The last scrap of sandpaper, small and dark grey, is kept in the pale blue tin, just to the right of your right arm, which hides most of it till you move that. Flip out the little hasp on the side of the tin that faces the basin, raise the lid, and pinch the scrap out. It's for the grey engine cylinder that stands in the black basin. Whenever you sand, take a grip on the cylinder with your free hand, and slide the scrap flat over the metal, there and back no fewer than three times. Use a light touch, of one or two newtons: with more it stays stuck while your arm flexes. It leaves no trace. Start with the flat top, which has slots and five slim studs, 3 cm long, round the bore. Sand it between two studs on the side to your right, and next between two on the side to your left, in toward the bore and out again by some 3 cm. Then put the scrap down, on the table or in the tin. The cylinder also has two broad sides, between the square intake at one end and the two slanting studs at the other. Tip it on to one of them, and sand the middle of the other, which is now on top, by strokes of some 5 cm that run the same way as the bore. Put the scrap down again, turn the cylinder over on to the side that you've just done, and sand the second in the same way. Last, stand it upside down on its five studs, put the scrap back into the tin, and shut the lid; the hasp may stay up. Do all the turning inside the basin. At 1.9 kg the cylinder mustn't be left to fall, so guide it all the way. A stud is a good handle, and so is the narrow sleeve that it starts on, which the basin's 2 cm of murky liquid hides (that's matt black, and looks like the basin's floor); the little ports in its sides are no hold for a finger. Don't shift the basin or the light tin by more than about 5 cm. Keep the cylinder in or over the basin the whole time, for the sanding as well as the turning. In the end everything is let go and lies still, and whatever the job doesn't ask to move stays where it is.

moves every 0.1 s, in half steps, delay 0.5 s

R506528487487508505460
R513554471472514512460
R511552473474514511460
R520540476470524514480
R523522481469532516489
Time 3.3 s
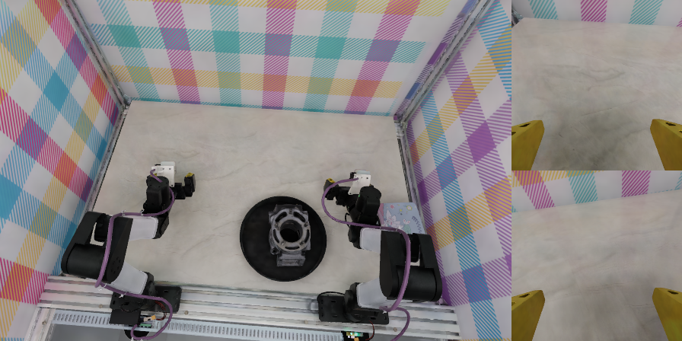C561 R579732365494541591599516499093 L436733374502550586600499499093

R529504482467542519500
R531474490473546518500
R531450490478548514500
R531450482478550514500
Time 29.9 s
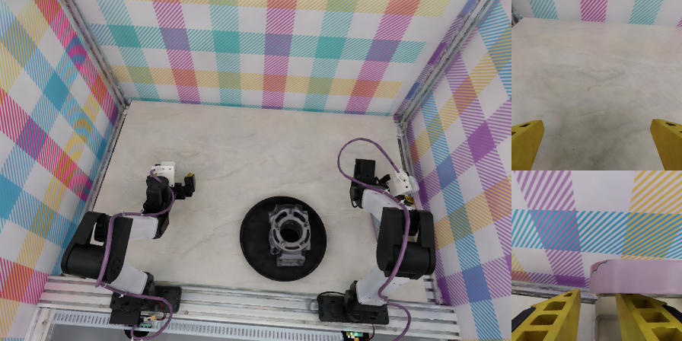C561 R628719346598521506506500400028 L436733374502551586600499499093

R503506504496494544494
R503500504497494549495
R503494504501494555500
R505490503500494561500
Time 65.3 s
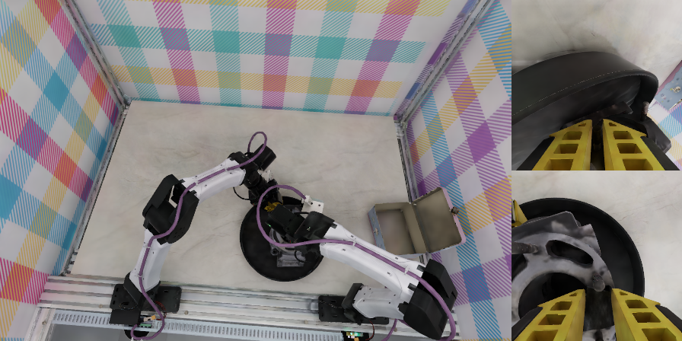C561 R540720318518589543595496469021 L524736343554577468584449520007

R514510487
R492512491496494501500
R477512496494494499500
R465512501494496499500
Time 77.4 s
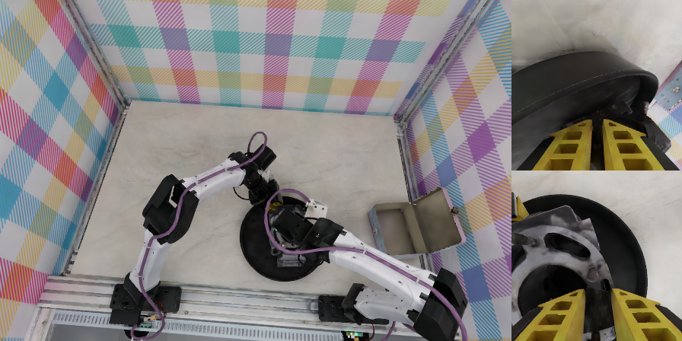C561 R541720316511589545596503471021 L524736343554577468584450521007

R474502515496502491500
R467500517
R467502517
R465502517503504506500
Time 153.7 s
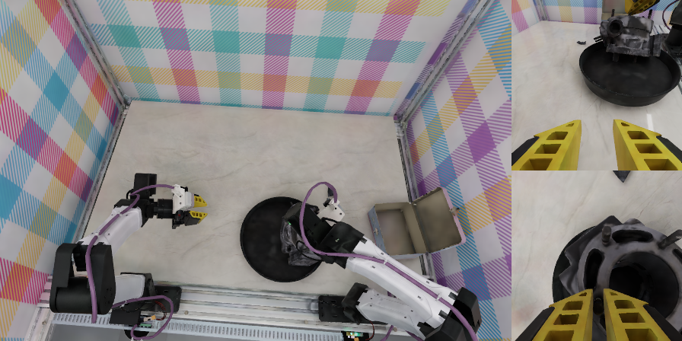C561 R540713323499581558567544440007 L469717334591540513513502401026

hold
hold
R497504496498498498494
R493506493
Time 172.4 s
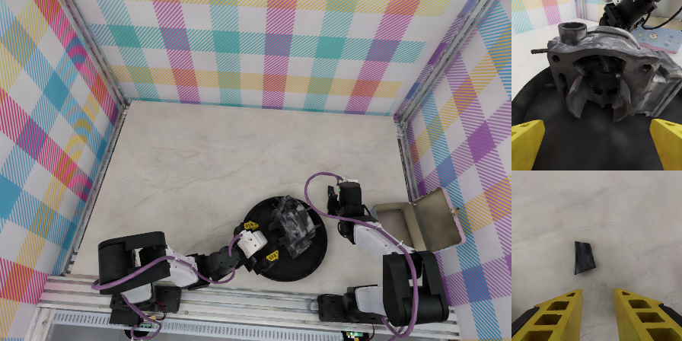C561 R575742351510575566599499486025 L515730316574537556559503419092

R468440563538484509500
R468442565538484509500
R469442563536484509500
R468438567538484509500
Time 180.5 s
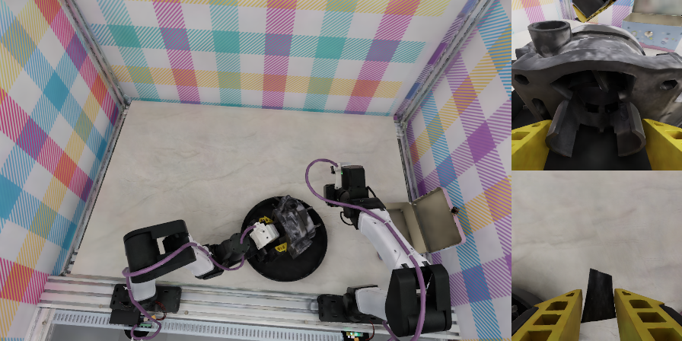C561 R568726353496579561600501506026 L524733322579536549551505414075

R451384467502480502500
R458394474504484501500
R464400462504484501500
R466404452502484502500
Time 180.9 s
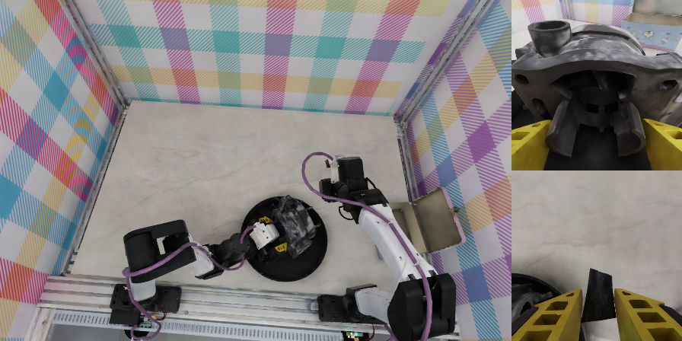C561 R562715353491580559599502513026 L524733322579536549551505414075

R463392444502480502500
R470400453507484503500
R472396463513486506500
R472394471520486506500
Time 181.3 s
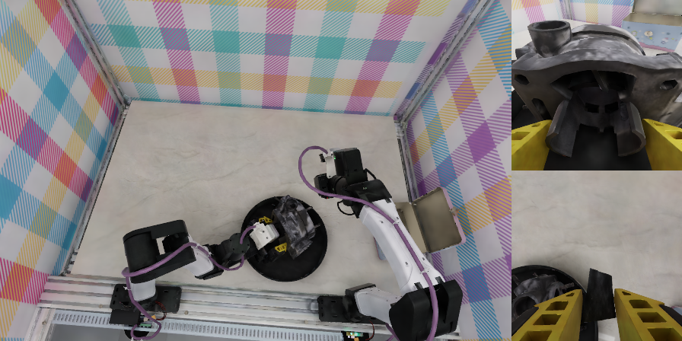C561 R555705350486582556598502521026 L524733322579536549551505414075

R463378479526484509500
R468386484527486511500
R461410477531484514500
R452432471536480515500
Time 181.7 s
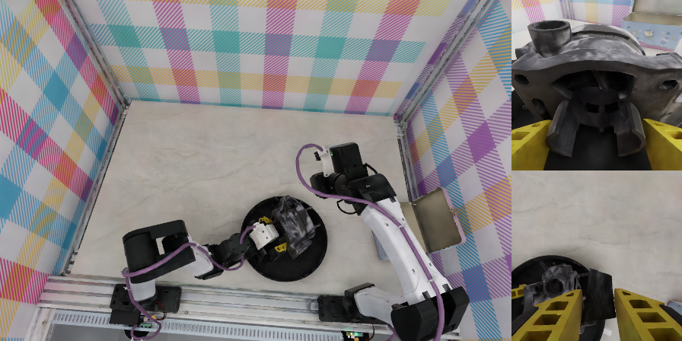C561 R551695346482583553596502529026 L524733322579537549551505414075

R460474471529484513500
R478510482522492510500
R495536497516502509500
R496522503516504507500
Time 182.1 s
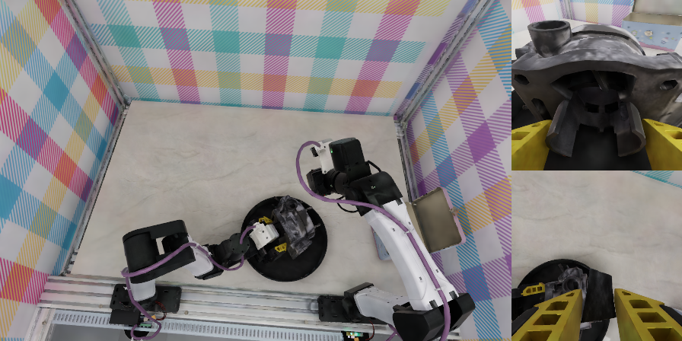C561 R546685345477579557594503535026 L524733322579537549551505414075

R493512497516504509500
R490508490516506509500
R490522478512508508500
R493512483512510508500
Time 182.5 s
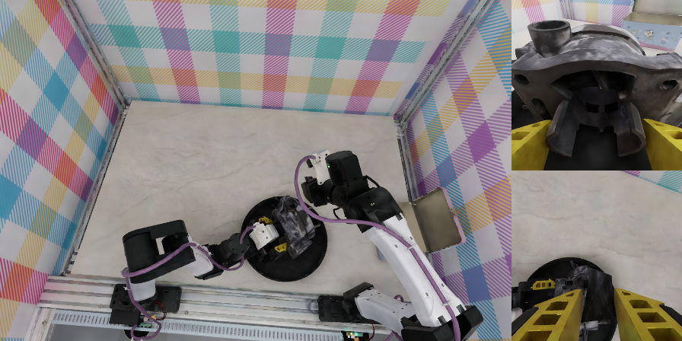C561 R542689340471576558591503541026 L524733322579537549551505414075

R484502481513504506500
R476492480516498507500
R469488476516494507500
R473486479513496506500
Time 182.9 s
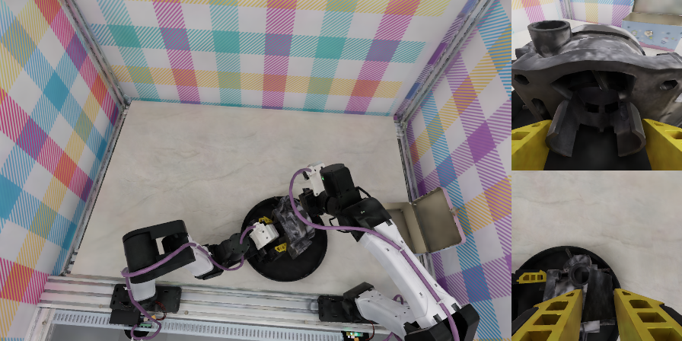C561 R542701336471578555591504542026 L524733322579537549551505414075

R479482486513500506500
R482480491514502508500
R491474498514504508500
R492472500514504508500
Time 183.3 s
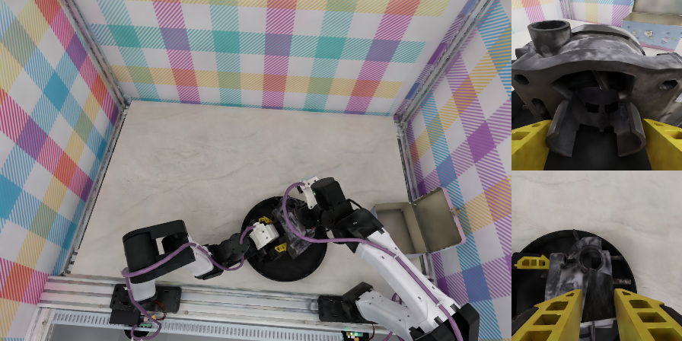C561 R539709330470580552589504545026 L524733322579537549551505414075

R492470502516504507500
R489474498514502508500
R489474498514502508500
R489474498514504508500
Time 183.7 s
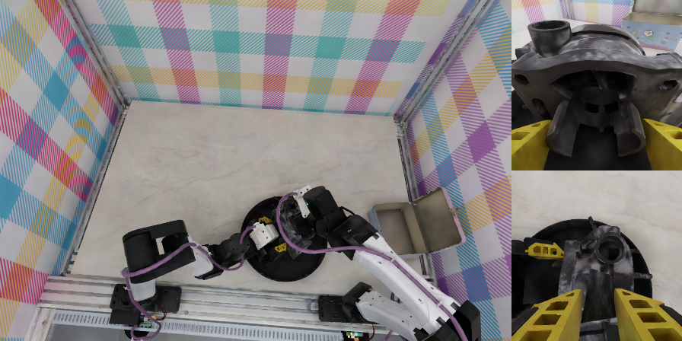C561 R535712326468581549587504550026 L524733322579537549551505414075

R490472500514504508500
R494470503514504508500
R498466509516506507500
R498466509516506507500
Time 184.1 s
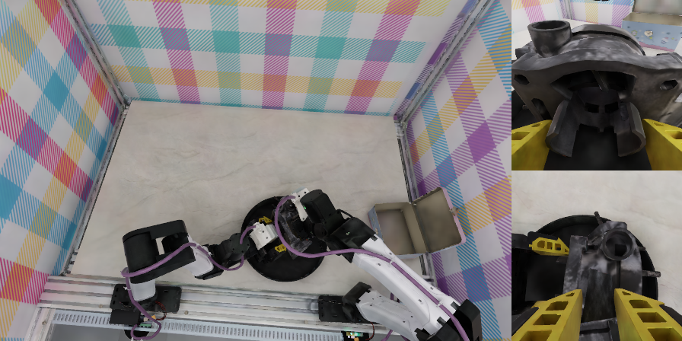C561 R534714324468582548586504551026 L524733322579537549551505414075

R498466509516506509500
R498466509514506509500
R500470510512506508500
R500482508507504505500
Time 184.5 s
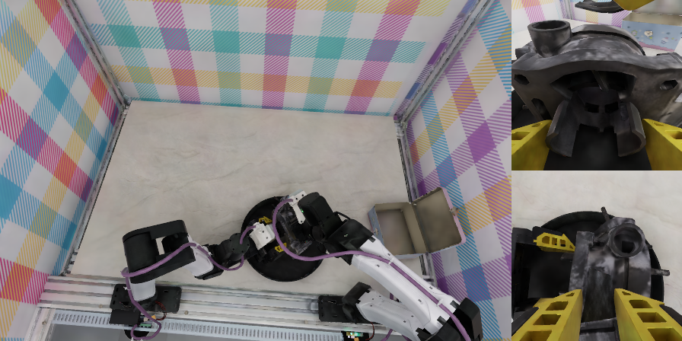C561 R533715323467582547585504553026 L524733322579537549551505414075

R499490504
R496492503
R498494500
R498494502
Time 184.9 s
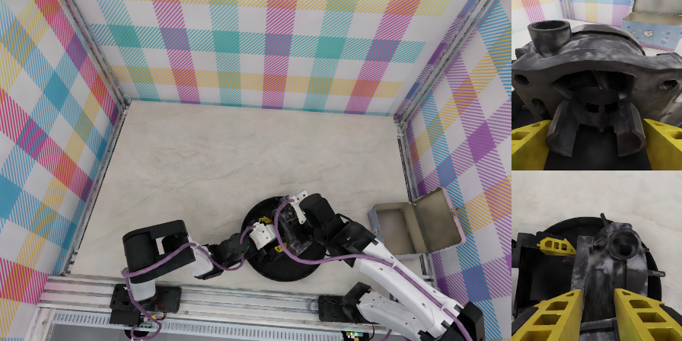C561 R533712323466579550585504552026 L524733322579537549551505414075

R498494502
R498494502
R498494502
R498494502
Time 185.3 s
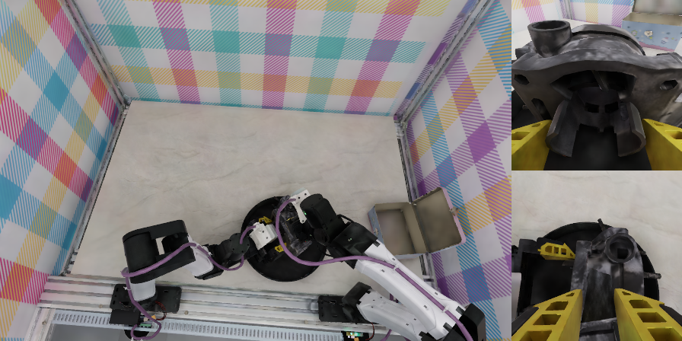C561 R533711324466578552586504550026 L524733322579537549551505414075

R498494502
R498496502
R498494502
R498496500
R498496500
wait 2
R493504497502500502500
R489510496505500503500
R487516494507502505500
R491524494505504505500
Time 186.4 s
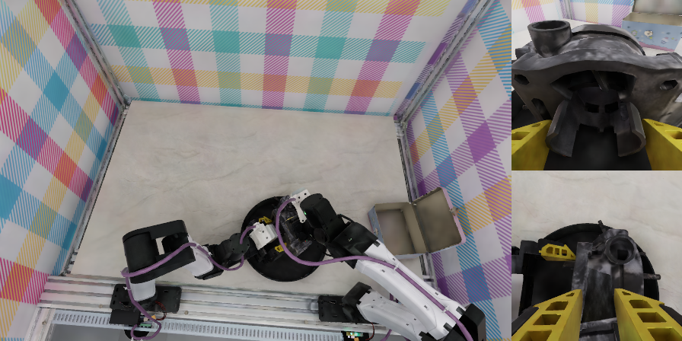C561 R533711324466578553586504550026 L524733322579537549551505414075

R497536493502504502500
R499538494502506500500
R497536494502506500500
R501530494
R506526497
R509524496
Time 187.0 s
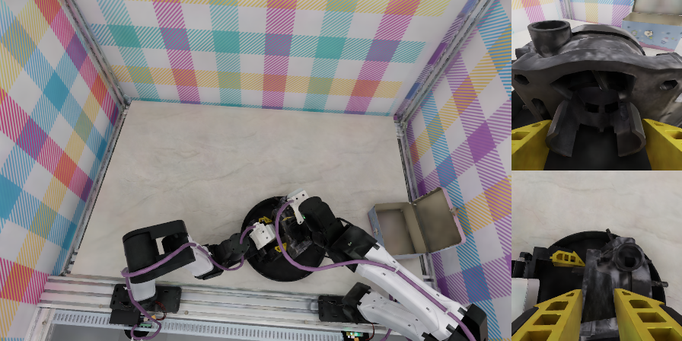C561 R530710324462574555585505552026 L524733322579537549551505414075

R509526496
R511528494497504494500
R511528494497502494500
R509524494
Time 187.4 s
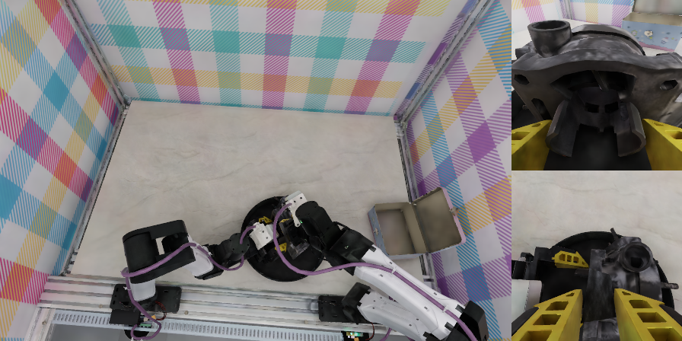C561 R528712323461572557585506552026 L524733322579537549551505414075

R506514497
R502504500
hold
hold
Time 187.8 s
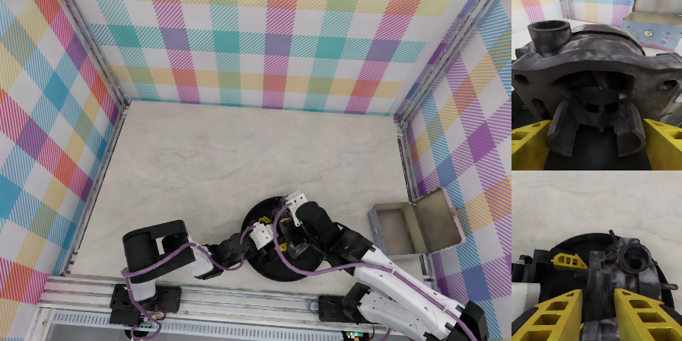C561 R528712324461572558586506551026 L524733322579537549551505414075

hold
hold
R501506496491500498500
R501512494483498495500
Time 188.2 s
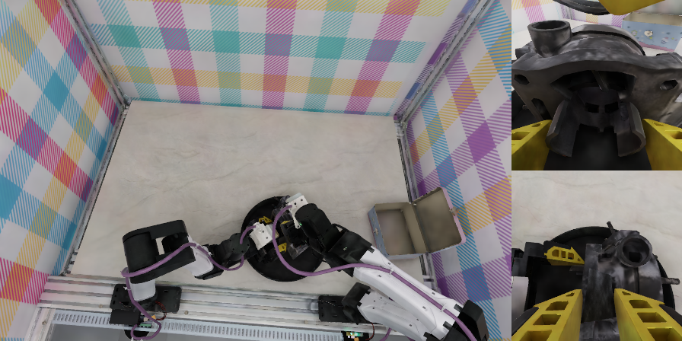C561 R529715323463573557586505550026 L524733322579537549551505414075

R501516496482498493500
R501520496480498494500
R498508500487500498500
R494496503492500502500
R494500501492498502500
R496506499490498500500
R496506499490498500500
R498506498492498500500
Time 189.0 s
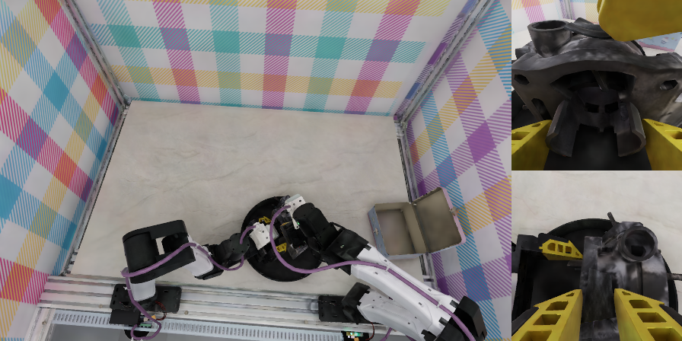C561 R530717322465577554587504550026 L524733322579537549551505414075

R513510502489498498500
R527514505487498496500
R539516511487498496500
R543516510489494496500
R543516510489490496500
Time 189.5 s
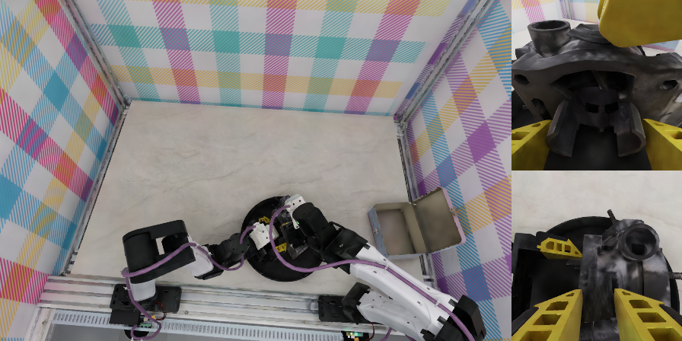C561 R530718322465577553587505550026 L524733322579537549551505414075

R542518508489488498500
R535518503489486498500
R526516499489486498500
R499514484491486498500
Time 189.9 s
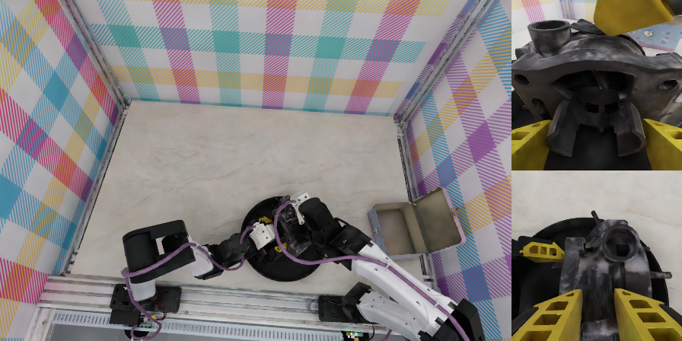C561 R534718326467578554589506546026 L524733322579537549551505414075

R481512473492486500500
R464512464490488500500
R457510459490492500500
R458506461492496500500
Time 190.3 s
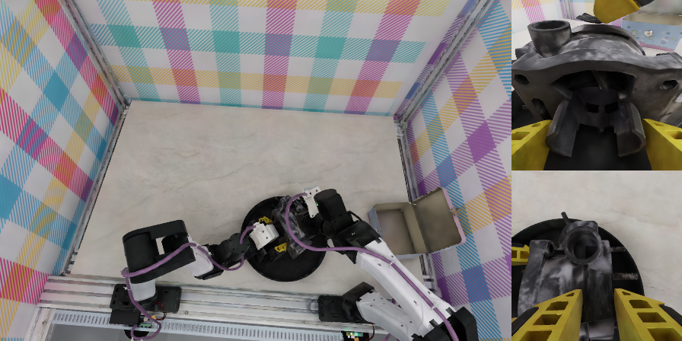C561 R542719330469578554590505544026 L524733322579537549551505414075

R463504465493502497500
R474504472493506495500
R481504477493508495500
R506504497493508495500
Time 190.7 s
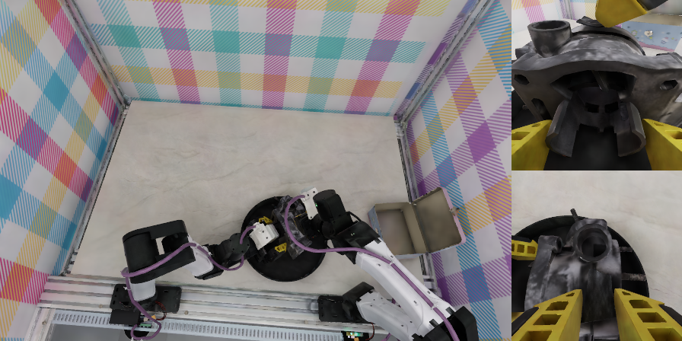C561 R539719328465579551587506550026 L524733322579537549551505414075

R524504508493508495500
R540506519493506495500
R549508523493502495500
R549508519493496497500
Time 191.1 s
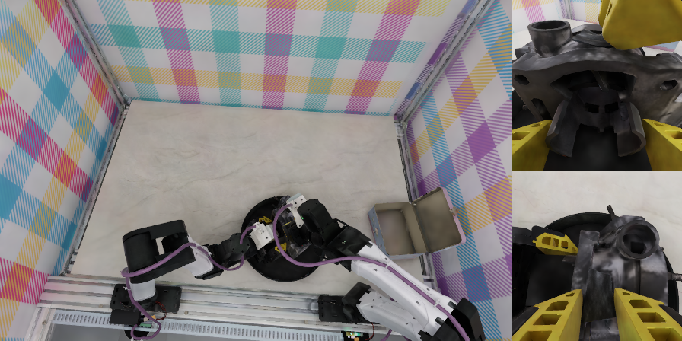C561 R531719322463579550585507553026 L524733322579537549551505414075

R542510514491490498500
R532510506492488500500
R525510503492486500500
R500510488492486500500
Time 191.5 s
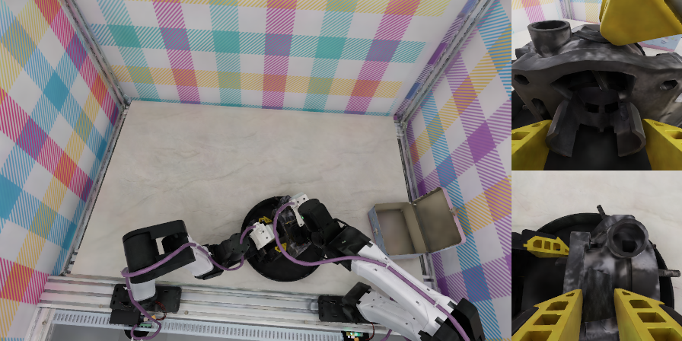C561 R534719325467579552588506547026 L524733322579537549551505414075

R479508478492486500500
R461508467492488500500
R454506462492490500500
R458504463492498500500
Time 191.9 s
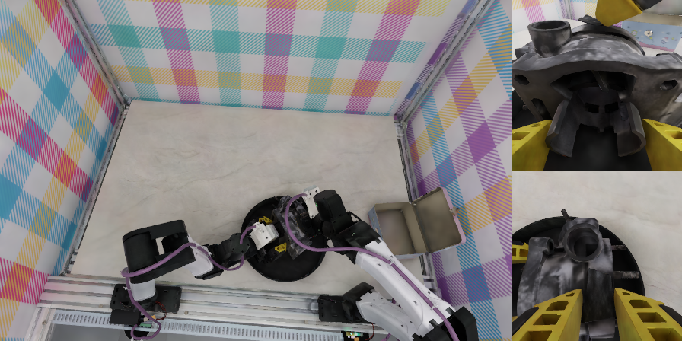C561 R542719330469579553590505544026 L524733322579537549551505414075

R465504468493504497500
R472502473493506497500
R478502480493506497500
R503504495493508497500
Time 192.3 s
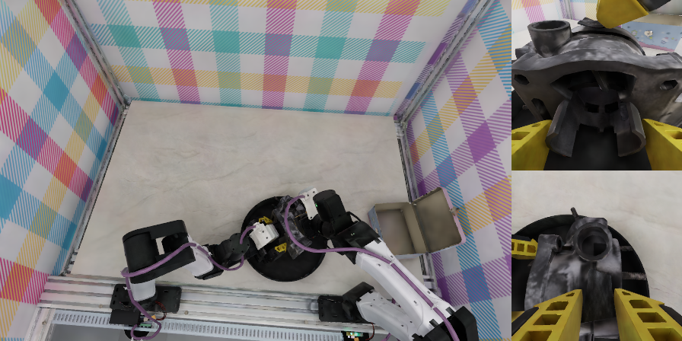C561 R538719328465579551587506550026 L524733322579537549551505414075

R522504508493508495500
R540506519495506495500
R550508525495504495500
R551508521493498497500
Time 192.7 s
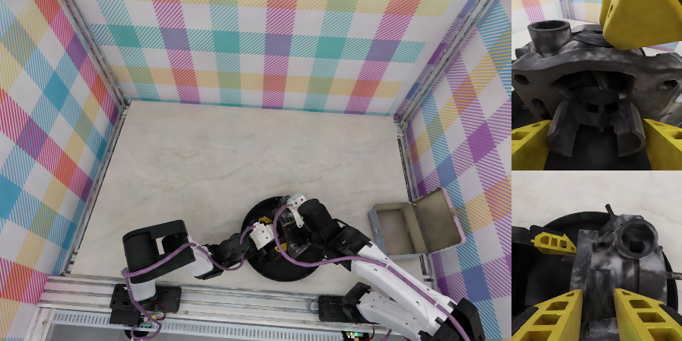C561 R531719322463579549585507553026 L524733322579537549551505414075

R543510514493492497500
R534510508492488500500
R525510503492486500500
R500510488492484500500
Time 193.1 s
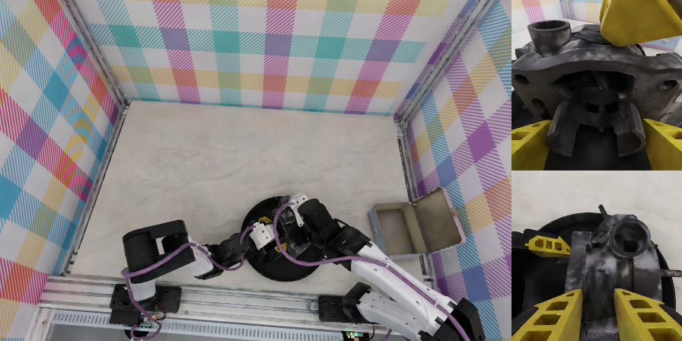C561 R534719324466579552588506547026 L524733322579537549551505414075

R479508476492486500500
R461508467492488500500
R454506462492490500500
R458504463492496500500
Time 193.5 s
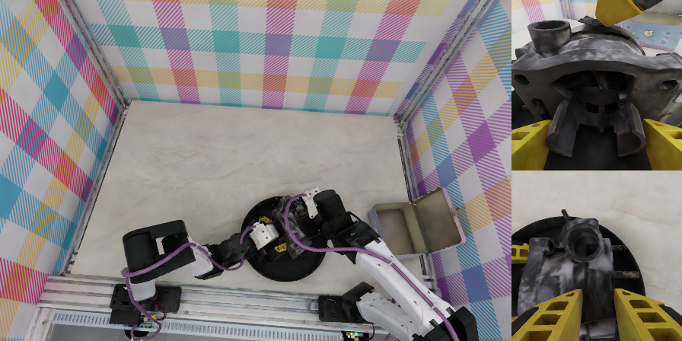C561 R542719330469579553590505544026 L524733322579537549551505414075

R463504466493502497500
R472502473493506497500
R477502478493508497500
R504502497493508497500
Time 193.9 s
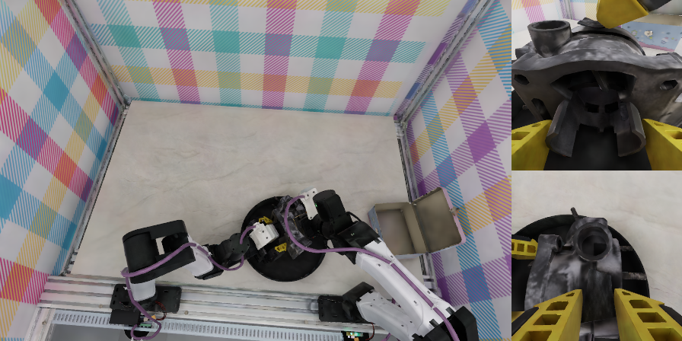C561 R538719328466579551587506550026 L524733322579537549551505414075

R524504510493508495500
R540506519495506495500
R549508523493502495500
R547508519493496497500
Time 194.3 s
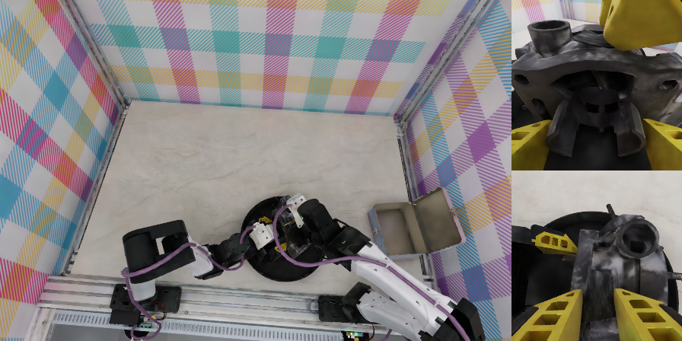C561 R531719322463579549585507553026 L524733322579537549551505414075

R543510514493490497500
R532510508492488500500
R525510503492486500500
R500508488492486500500
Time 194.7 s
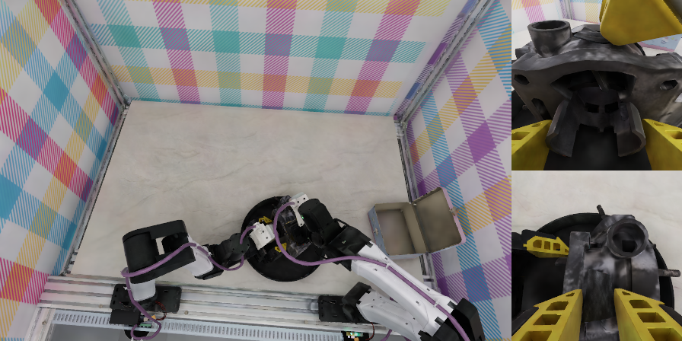C561 R534719325467579552588506547026 L524733322579537549551505414075

R482508479492486500500
R477508476492488500500
R477508476492490500500
R484508479492494500500
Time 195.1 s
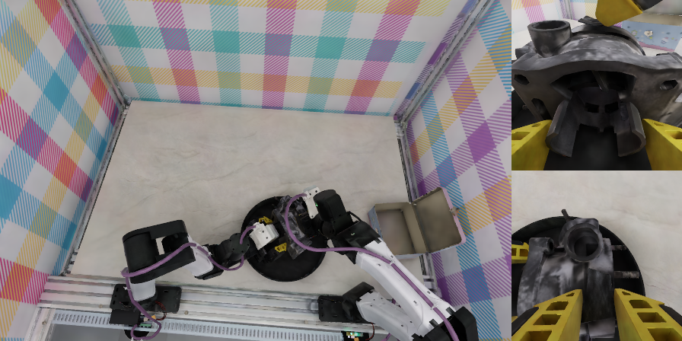C561 R542719330469579553590505544026 L524733322579537549551505414075

R484508479492498500500
R486506480492500500500
R488506482493502497500
R493506485493502497500
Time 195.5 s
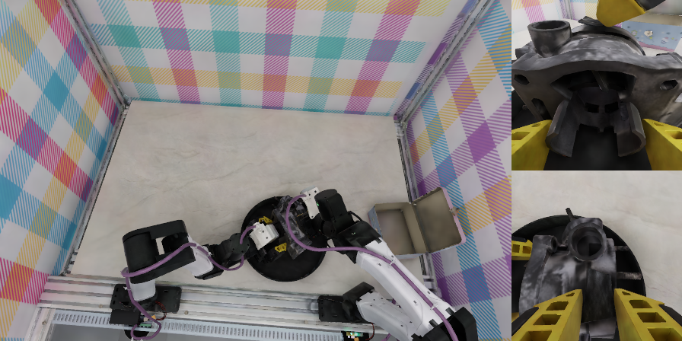C561 R541719329467579552588505548026 L524733322579537549551505414075

R500506488493502497500
R504506491493502497500
R507506493493502497500
R505506493493502497500
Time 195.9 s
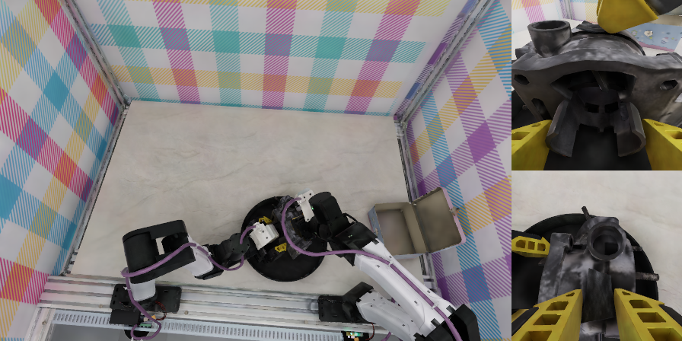C561 R537719327465579550586506550026 L524733322579537549551505414075

R504506491493500497500
R504506491493500497500
R505506493495500497500
R503504495
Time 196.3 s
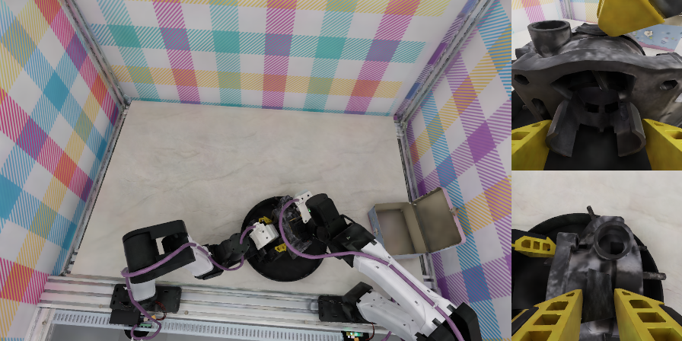C561 R536719326465579550586507550026 L524733322579537549551505414075

hold
hold
hold
hold
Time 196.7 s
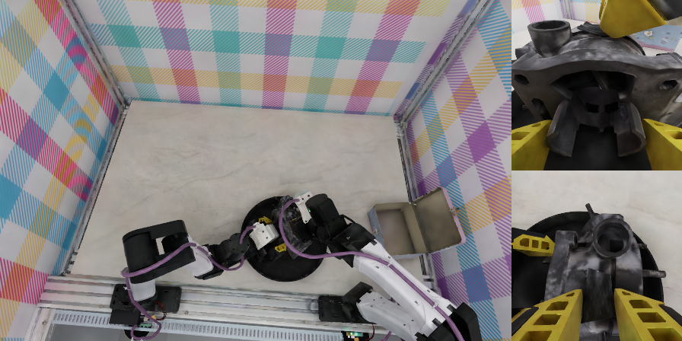C561 R536720325466580550587507549026 L524733322579537549551505414075

hold
hold
hold
hold
